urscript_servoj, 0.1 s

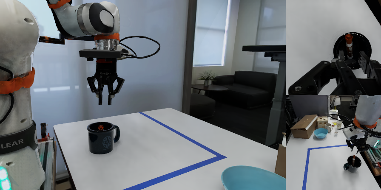R joints 25 -15 17 -157 0 133 -18, 262 216 193, -9 -16 -98, -86 51 -1, 32. Camera 117 -469 370, 39 90 -21, 92 -39 3
servoj([0.4426, -0.2658, 0.2967, -2.7477, 0.0014, 2.3237, -0.3101])
rq_move(163)

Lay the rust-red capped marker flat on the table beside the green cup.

servoj([0.4547, -0.1614, 0.3334, -2.6880, -0.0752, 2.3255, -0.3175])
rq_move(161)
